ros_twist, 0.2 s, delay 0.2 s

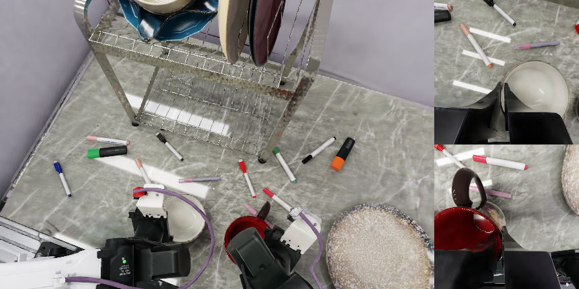R 203 -125 92, 55 -10 -83, -19 -98 -1, 7. L 199 145 56, 78 20 -59, 27 -96 3, 8. Camera 169 -9 760, 32 11 -94, 33 -94 0

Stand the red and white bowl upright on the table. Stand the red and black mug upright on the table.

right_twist: {linear: {x: 0.002, y: 0.003, z: 0.002}, angular: {x: 0.01, y: -0.01, z: 0.00}}
right_gripper: {position: 0.000}
left_twist: {linear: {x: 0.000, y: 0.000, z: 0.000}, angular: {x: 0.00, y: -0.01, z: -0.02}}
left_gripper: {position: 0.000}
